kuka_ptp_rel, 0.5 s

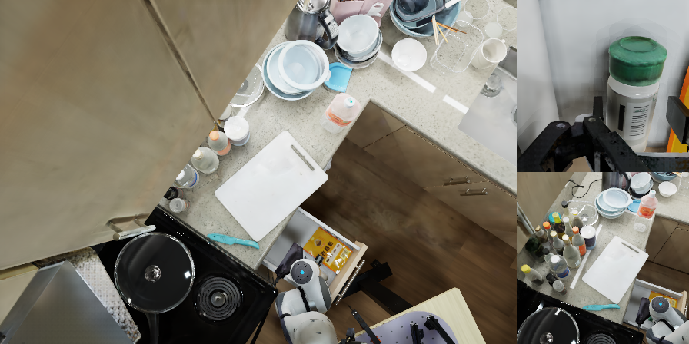R joints 40 51 -15 -130 36 160 145, 361 98 -102, -25 -15 -96, 50 -87 0, 57. Camera 702 173 1436, 7 -3 -100, -44 -90 0

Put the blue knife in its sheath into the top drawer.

PTP_REL {A1 3.97, A2 -14.01, A3 -5.87, A4 -8.05, A5 -8.67, A6 -2.43, A7 -10.78}
GRIP(48.2)
